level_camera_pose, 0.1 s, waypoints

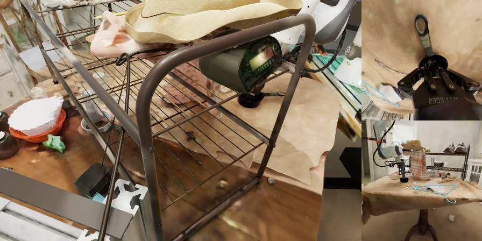R 249 459 690, -22 97 7, -30 0 -95, 17. Camera 496, 0 64 77, 100 0 0
R562615423478597507470500405017

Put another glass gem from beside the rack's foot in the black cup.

R563615423479597507469500405029
